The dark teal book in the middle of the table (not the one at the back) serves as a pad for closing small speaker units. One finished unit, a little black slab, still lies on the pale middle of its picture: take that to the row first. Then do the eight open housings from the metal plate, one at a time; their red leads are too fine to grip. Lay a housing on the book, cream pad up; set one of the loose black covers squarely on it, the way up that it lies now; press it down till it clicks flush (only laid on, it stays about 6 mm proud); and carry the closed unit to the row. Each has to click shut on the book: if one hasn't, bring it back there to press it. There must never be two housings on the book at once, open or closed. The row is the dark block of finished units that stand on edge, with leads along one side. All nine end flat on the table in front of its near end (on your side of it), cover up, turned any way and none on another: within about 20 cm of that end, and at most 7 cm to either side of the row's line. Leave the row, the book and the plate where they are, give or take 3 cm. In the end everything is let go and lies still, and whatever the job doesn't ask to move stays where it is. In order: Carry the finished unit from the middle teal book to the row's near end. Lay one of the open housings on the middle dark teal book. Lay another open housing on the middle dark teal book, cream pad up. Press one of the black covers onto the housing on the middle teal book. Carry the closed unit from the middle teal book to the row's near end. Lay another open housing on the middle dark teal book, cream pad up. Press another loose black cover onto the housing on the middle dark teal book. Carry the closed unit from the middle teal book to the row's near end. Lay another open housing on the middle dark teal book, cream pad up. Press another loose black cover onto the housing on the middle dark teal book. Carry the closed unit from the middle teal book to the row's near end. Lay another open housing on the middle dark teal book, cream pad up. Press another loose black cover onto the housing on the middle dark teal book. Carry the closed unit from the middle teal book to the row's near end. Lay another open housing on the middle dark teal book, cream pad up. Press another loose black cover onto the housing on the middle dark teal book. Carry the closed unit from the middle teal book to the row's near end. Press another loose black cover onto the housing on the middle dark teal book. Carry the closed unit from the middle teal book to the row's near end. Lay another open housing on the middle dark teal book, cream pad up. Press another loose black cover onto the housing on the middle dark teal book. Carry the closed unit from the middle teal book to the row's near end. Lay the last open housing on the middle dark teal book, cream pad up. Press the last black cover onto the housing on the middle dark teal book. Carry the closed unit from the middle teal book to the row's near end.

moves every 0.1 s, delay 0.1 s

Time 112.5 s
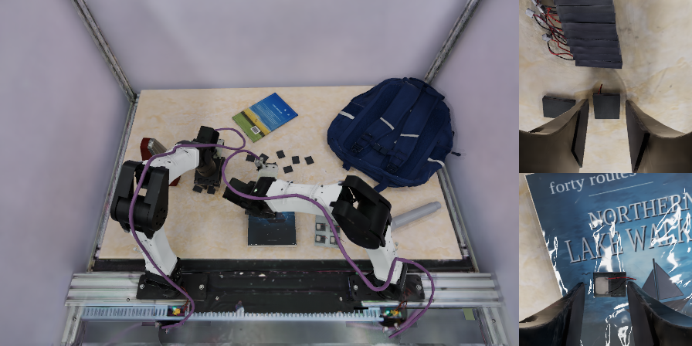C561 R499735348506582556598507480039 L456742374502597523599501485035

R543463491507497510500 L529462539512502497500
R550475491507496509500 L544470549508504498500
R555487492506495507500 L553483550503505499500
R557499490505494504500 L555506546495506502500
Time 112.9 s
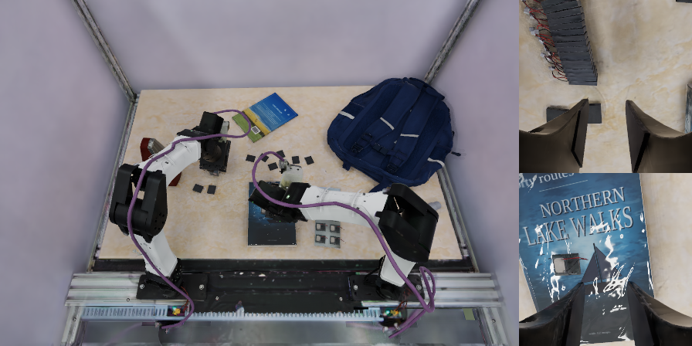C561 R515728343500580560597514482039 L466729386509593536598498482035

R555504489504493503500 L553522540490505504500
R548513488502492500500 L546529534489504506500
R544521488499492497500 L541530528489504506500
R530521491497493495500 L526526516491503506500
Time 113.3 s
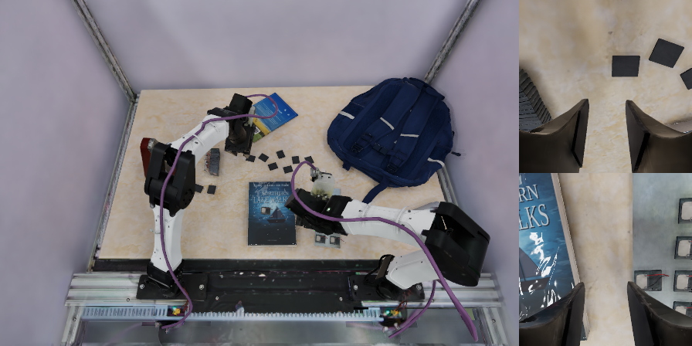C561 R535732339498579562598514485039 L485733401511594532597497476035

R519518493496493495500 L514522507492502506500
R505507497498494498500 L502516498493500506500
R499501499499495500500 L498510497495500505500
R497499499500497501500 L498508498497500504500
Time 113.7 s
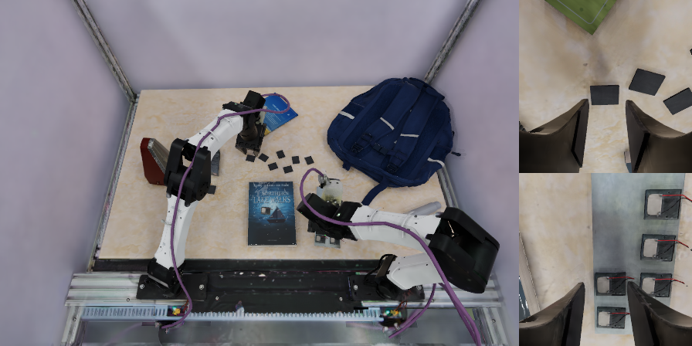C561 R543737336501581559599508488039 L490738404509596526597498474035

R497498500 L498508499498500504500
R497498500 L499507500499500503500
R498498499 L499507501499500503500
R498498499 L499507500
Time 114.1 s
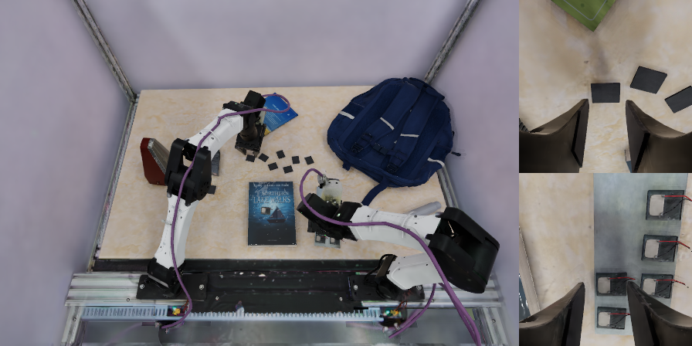C561 R543737336500581559599508489039 L490738404508596525597499474035

R498498499 L500506500
R499499500 L499504499
L500500500
hold
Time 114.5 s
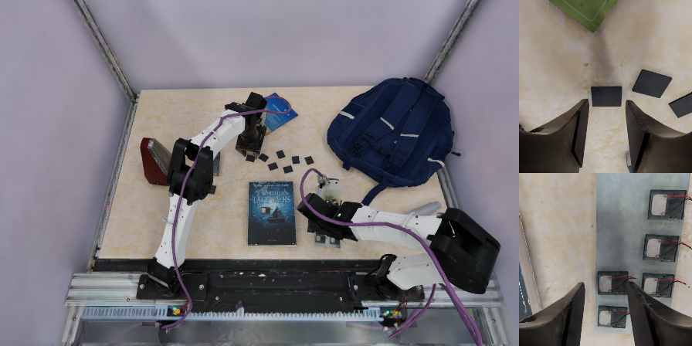C561 R543737336499581559599508490039 L490740403506597524597501474035

L500498501
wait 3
R501503499499500498500 L500504500499500500500
R502507498498500497500 L499509499498500501500
R503511497497500496500 L499512499
R505514496496500494500 L499515498497500502500
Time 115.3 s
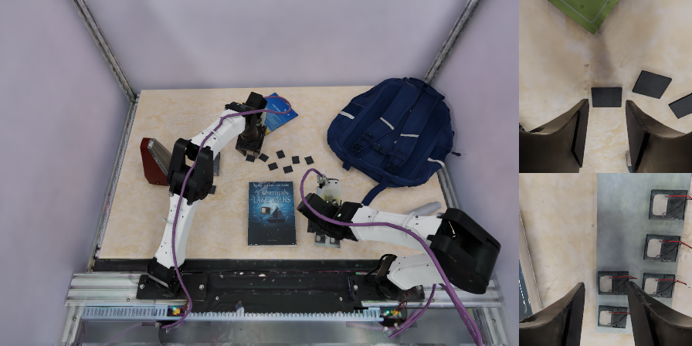C561 R543737336499581559599508491039 L490741404506597524597501474035

R505514496496500494500 L498517496496500502500
R505512496496500495500 L498518496496500502500
R503509497497500496479 L498515496496500502482
R503509497497500496479 L498515496496500502482
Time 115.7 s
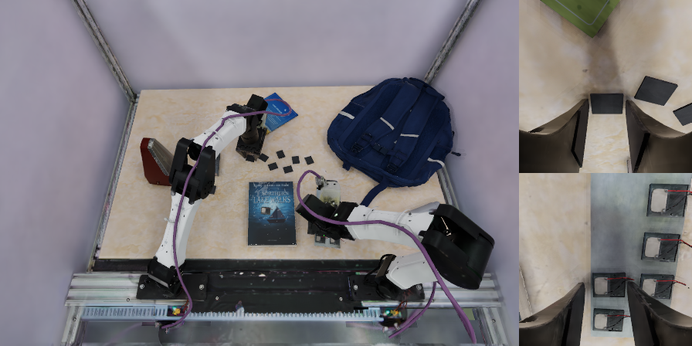C561 R544740335502582557599504491037 L490743403505597522597501474034

R502507497498501497484 L497513496497500502486
R502507497498501498491 L497511496498500501491
R500502499499501500491 L497504498499500500491
R499498500500501501491 L498497500501500500491
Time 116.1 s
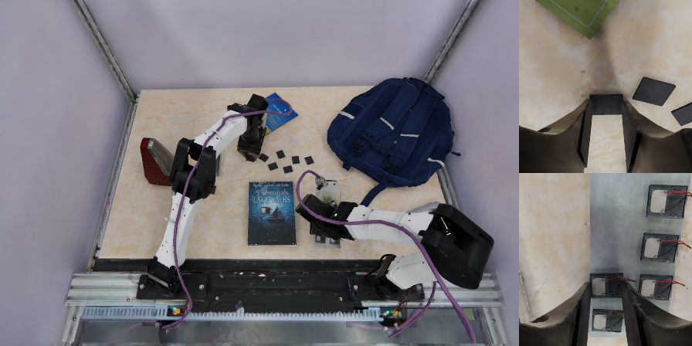C561 R544740335502582557600504491028 L490743403505598522597501474028

R496491502502501504490 L503476491505499497490
R493484504504501507490 L508454482510498495490
R493481505505501508490 L513449461510496494490
R494482504505501507490 L521444451512494492490
R496490502503501504490 L526457441511492491490
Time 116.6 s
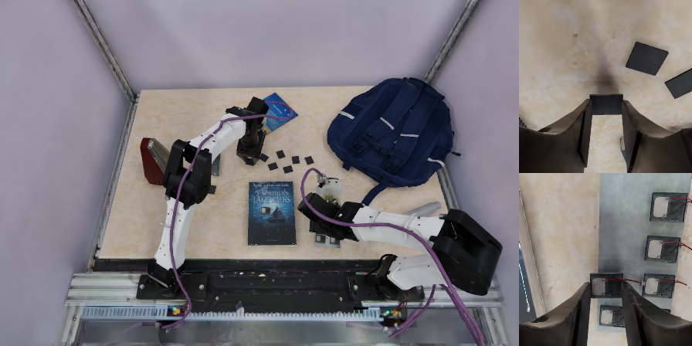C561 R542735337497580560599510491028 L491737395505597524597501475028

R498496500 L526475433507491492490
L523493428503489494490
L521502428501488496490
L518507435500488497490
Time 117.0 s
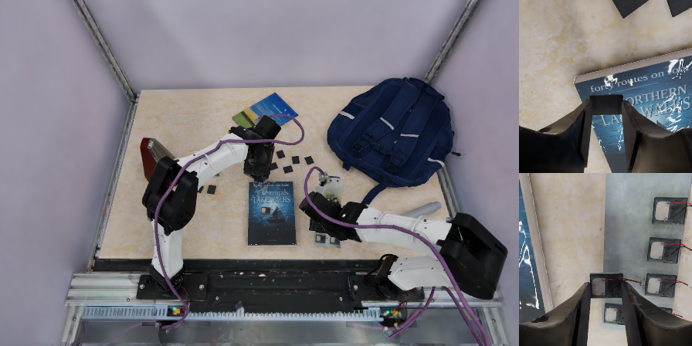C561 R541734337495579562599513491028 L498729372509596528598497478028

L514510442499488498490
L508510461499489499490
L502510475499490500490
L499505490501492500490
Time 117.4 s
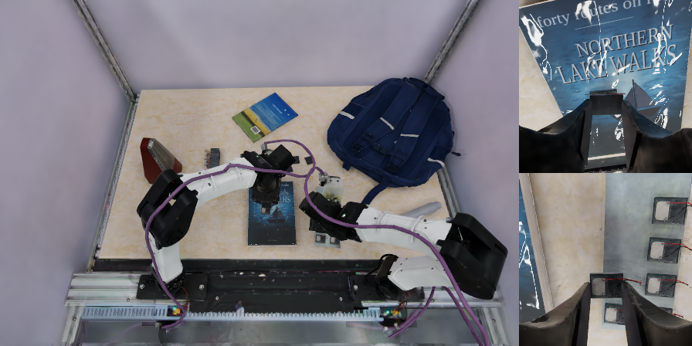C561 R541734337495579562599513491028 L504732353507597525599497484028

L496503496501494500490
L494502499502496500490
L494502499
L494502498
